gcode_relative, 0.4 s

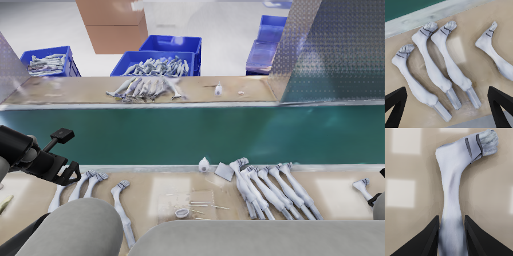R 337 -576 34, 42 3 -91, 6 -100 0, 28. L 365 450 179, 25 -7 -96, -30 -95 -1, 89. Base. Camera 64 61 693, 69 0 -72, 0 -100 0

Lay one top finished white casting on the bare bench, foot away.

T1 G91 G1 X3.0 Y-1.7 Z-0.4 A-0.3 B-0.5 C0.1 S50.3
